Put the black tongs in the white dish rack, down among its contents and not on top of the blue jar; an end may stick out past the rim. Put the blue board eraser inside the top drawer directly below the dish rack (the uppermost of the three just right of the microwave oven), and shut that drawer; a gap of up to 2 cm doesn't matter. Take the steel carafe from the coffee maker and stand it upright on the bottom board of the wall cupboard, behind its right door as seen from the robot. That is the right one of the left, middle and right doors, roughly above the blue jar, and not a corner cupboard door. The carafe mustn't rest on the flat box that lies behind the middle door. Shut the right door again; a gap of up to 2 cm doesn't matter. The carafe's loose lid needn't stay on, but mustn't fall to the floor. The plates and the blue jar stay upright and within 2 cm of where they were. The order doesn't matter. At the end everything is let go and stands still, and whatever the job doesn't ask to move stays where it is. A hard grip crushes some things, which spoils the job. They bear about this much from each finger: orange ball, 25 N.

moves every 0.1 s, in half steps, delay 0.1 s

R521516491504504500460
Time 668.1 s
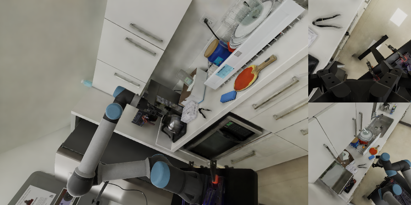C509 R420554461497600501513501401085

R541530480507506499460
R574556463514512497460
R591570453518514494460
R605586446520516493473
R607588445519516495484
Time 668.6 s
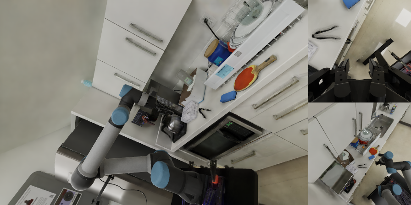C509 R434564454501599510506510401033

R610590444521516496500
R610590444521518496500
R609590446521518496500
R607590445521518496500
R608590443521516496500
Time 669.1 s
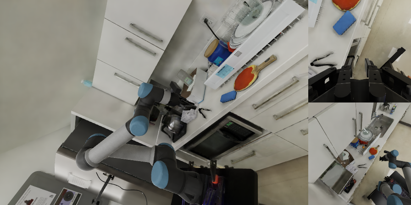C509 R460583442508596526494526404024

R608590443521516496500
R608590448521516496500
R608592449521518496500
R606596453523518497500
R606600458523516497500
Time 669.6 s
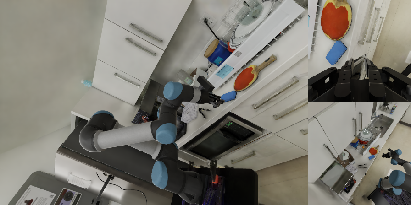C509 R486603429517590540483542411024

R597598469523514497500
R590596477521514496500
R580594485520512498500
R574594489518512499500
R569596496518510499500
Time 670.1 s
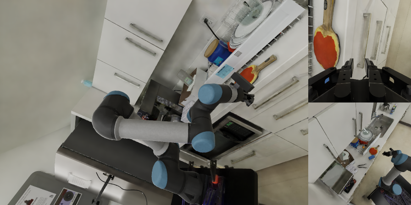C509 R507625423524582552476557422024

R567600500520510500500
R565600505520510500500
R562600508520510500500
R548582509515508500500
R538568507513504501500
